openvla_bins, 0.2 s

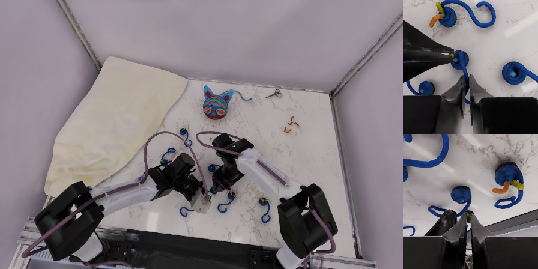R 59 198 804, -10 55 83, 64 67 -37, 5. L 12 209 817, 75 44 50, -51 86 0, 5. Camera 864, 1 -44 -90

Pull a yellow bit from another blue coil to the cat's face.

128 128 128 128 127 128 0 128 128 128 128 128 128 0
